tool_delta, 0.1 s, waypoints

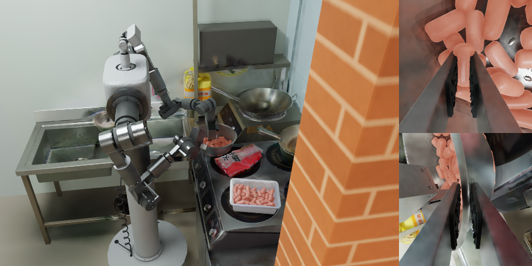R 28 1227 1665, 42 62 67, -33 79 -52, 8. L 63 1292 1832, -1 96 29, 11 29 -95, 9. Camera 1328, 0 56 83, 100 0 0

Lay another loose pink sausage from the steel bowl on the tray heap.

R500500500500500500495 L503500463495503524497
